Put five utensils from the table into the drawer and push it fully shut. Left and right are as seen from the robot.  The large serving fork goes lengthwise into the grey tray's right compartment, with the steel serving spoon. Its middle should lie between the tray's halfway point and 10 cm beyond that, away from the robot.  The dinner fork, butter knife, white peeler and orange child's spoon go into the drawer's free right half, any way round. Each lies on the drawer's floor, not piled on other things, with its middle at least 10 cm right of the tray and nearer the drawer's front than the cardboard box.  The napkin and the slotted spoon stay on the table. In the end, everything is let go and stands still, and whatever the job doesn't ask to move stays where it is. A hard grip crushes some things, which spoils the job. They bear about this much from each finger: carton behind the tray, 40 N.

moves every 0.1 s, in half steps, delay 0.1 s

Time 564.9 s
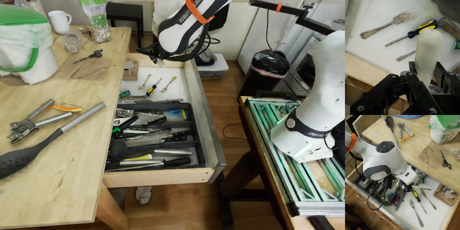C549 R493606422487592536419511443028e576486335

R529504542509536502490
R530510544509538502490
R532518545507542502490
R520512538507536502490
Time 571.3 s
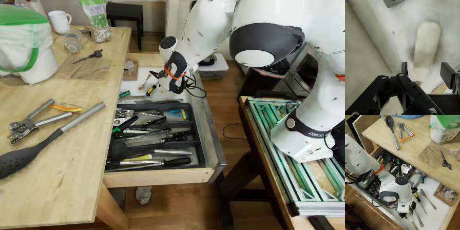C549 R520655443521590538404512525048e550523339

R484356469
R476356457
R463366444496492499500
R453376438496486499500
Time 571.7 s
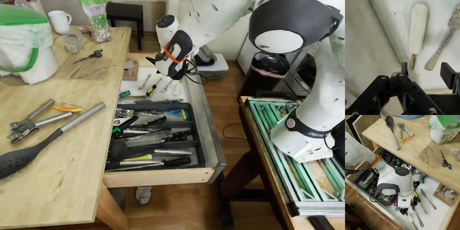C549 R516635440520590538404512523048e555512333

R440392429496474501500
R430402423494466502500
R431420425494464500500
R434434428494464500500
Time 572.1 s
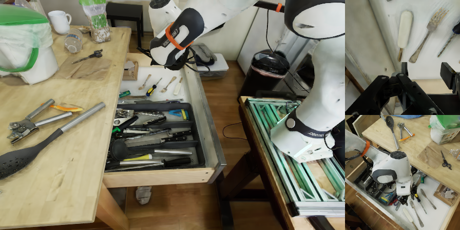C549 R506619430514591539401511511048e562502326

R438444437494466500500
R437454440496468499500
R435458440496468499500
R431462441496468499500
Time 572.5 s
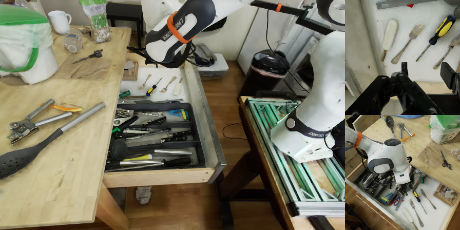C549 R497612420507592539401511494048e567496323

R424462439496468499500
R419464436496466499500
R419468436496466499500
R417468435496466499495
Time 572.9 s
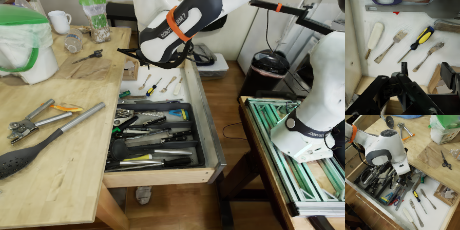C549 R488608411501593538403510478048e569494321

R417470435496468499495
R419470436496468499500
R419470434496468499500
R419470434496466499500
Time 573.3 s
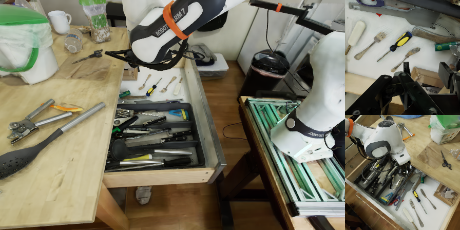C549 R477605402494593536408509463043e570493321

R419470436495466497500
R419472436495466497500
R419472436495466497500
R420474438497468497500
